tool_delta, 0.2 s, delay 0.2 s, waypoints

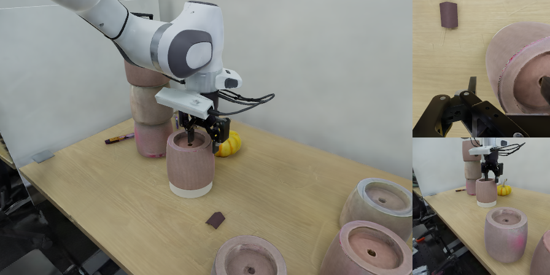R -9 396 600, -2 100 1, -81 -2 59, 77. Camera 556, 0 52 85, 100 0 0

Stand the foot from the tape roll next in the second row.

R500497503502500500499
